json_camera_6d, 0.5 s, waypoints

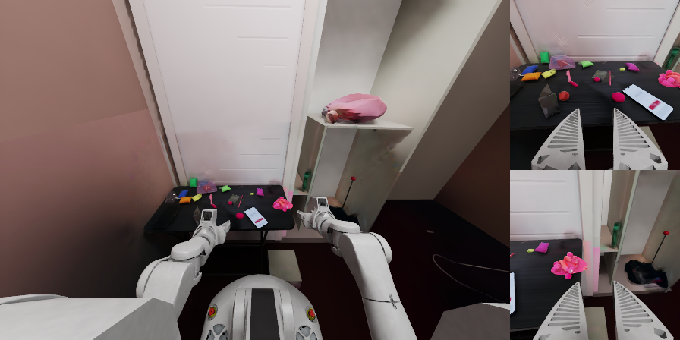R 252 215 737, 1 9 100, 100 1 -1, 59. L -158 247 683, 1 8 100, 100 1 -1, 61. Base. Camera 633, 0 -87 -50
{"right": {"position": [0.252, 0.215, 0.737], "rotation": [0.013, -0.996, 0.091, 1.000, 0.011, -0.014], "gripper": 0.059}, "left": {"position": [-0.158, 0.247, 0.683], "rotation": [0.010, -0.996, 0.085, 1.000, 0.009, -0.012], "gripper": 0.061}, "base": [0.000, 0.000, 0.000]}

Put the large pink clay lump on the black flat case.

{"right": {"position": [0.252, 0.215, 0.737], "rotation": [0.015, -0.996, 0.089, 1.000, 0.013, -0.013], "gripper": 0.060}, "left": {"position": [-0.158, 0.247, 0.683], "rotation": [0.010, -0.996, 0.085, 1.000, 0.009, -0.013], "gripper": 0.062}, "base": [0.022, -0.012, 0.000]}
